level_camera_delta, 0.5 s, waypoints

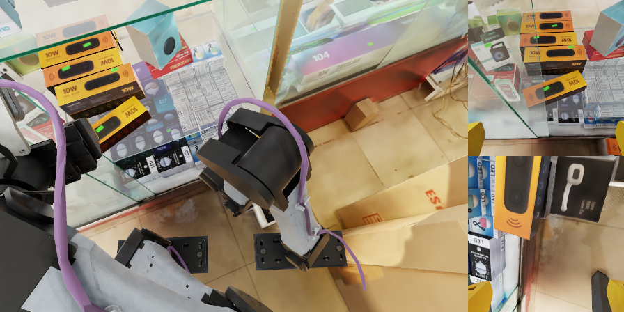R 2 778 182, -5 95 30, 47 29 -83, 80. L -273 341 152, -33 55 77, 93 3 37, 93. Camera 1137, 1 94 35, 100 -1 0

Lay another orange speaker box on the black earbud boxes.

R440446491505489517506 L491498492501492499500
